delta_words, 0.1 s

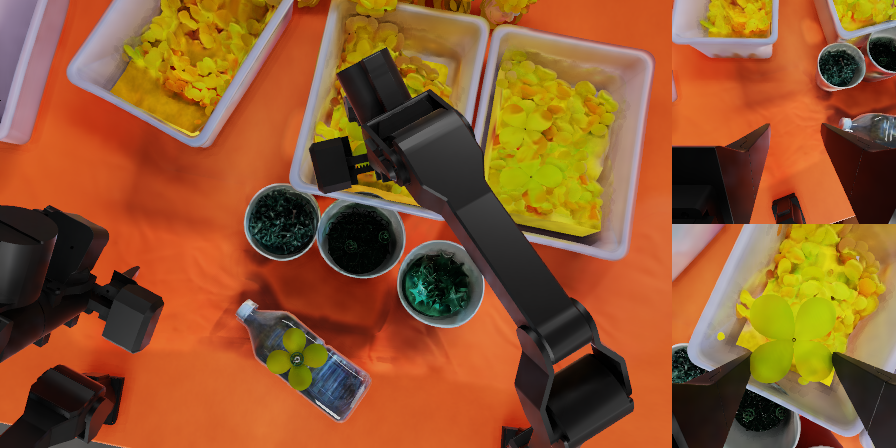R 68 699 217, -7 95 30, 97 -1 24, 71. L -243 619 60, 21 89 40, 89 -1 -46, 46. Camera 842, 1 99 17, 100 -1 0

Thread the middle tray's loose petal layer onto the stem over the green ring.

R left 41 up 25 near 63 tipnear 1 ccw 20 close 3 L right 0 open 1
